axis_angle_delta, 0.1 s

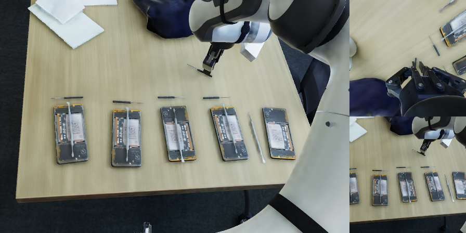R 668 -110 30, 1 0 -100, -85 52 -1, 21. Camera -32 211 850, 53 -21 -82, -9 -98 19

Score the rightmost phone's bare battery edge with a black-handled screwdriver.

position: 0.3 0.4 0.0; rotation: -0.01 0.93 0.36 0.8; gripper: 2.0
